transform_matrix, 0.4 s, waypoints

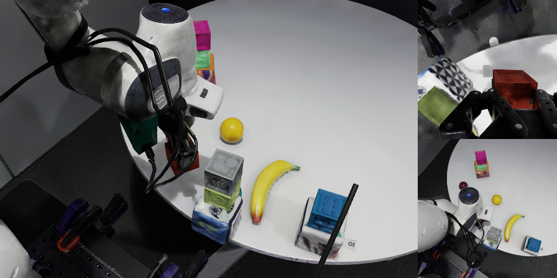R 397 4 85, -1 0 -100, 48 88 0, 45. Camera 17 -341 754, 53 37 -77, 58 -82 0
matrix: -0.877 0.480 -0.005 0.397 0.480 0.877 0.004 0.004 0.006 0.000 -1.000 0.085; gripper: 0.045

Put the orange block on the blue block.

matrix: -0.959 0.284 -0.007 0.404 0.284 0.959 0.002 -0.041 0.007 0.000 -1.000 0.228; gripper: 0.005
